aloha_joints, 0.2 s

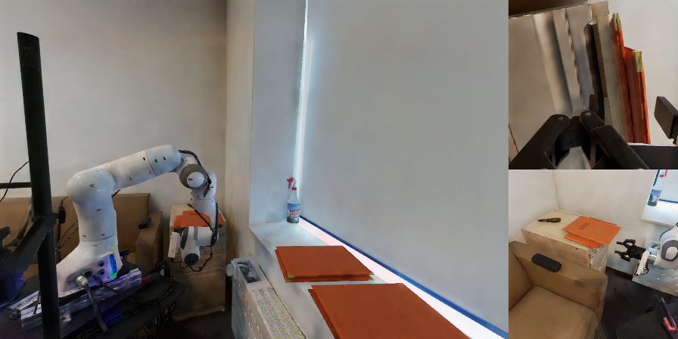R joints -38 68 23 -118 102 112 -89, 538 143 -14, 62 78 -1, 16 -12 98, 55. Camera -348 -858 546, 86 50 -11, 51 -86 3
[-0.665, 1.194, 0.397, -2.062, 1.776, 1.948, -1.560, 0.64]

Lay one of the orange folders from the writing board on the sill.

[-0.667, 1.143, 0.425, -2.135, 1.816, 1.939, -1.756, 0.64]
